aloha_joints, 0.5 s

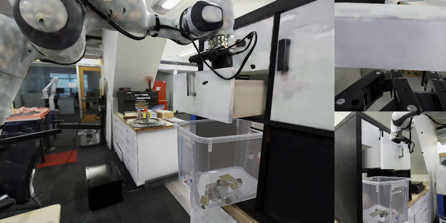R joints 6 24 -13 -65 4 95 -4, 699 -40 456, 10 -2 -99, 3 100 -2, 28. Camera 234 -457 504, 48 87 -15, 88 -48 1
[0.110, 0.412, -0.227, -1.134, 0.076, 1.652, -0.075, 0.32]

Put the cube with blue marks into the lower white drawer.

[0.096, 0.418, -0.221, -1.145, 0.100, 1.665, -0.100, 0.00]
